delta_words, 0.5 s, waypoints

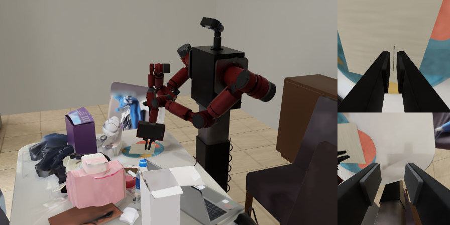R -104 707 1923, 0 100 -9, 5 9 99, 34. L -119 831 1711, -19 98 7, 98 19 5, 9. Camera 856, 0 34 94, 100 0 0

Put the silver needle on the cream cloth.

R right 0 tipaway 0 close 1 L right 8 up 66 near 6 tipaway 0 open 12
